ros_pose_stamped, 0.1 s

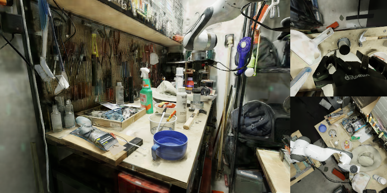R 458 -494 134, -1 2 -100, 9 100 1, 80. Camera 312 492 260, 47 -86 -19, -88 -48 -2
pose: {position: {x: 0.4582, y: -0.4940, z: 0.1342}, orientation: {x: -0.047, y: -0.999, z: -0.008, w: 0.003}}
gripper: {position: 0.0801}

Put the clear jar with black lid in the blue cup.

pose: {position: {x: 0.4611, y: -0.4979, z: 0.0898}, orientation: {x: -0.046, y: -0.999, z: -0.001, w: 0.001}}
